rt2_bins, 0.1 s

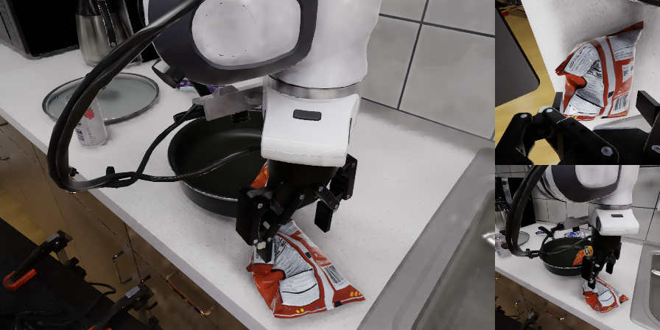R 317 -306 83, -3 0 -100, 91 -41 -3, 84. Camera 37 -425 423, 67 44 -60, 55 -83 0

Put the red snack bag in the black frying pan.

0 128 128 125 128 128 128 10
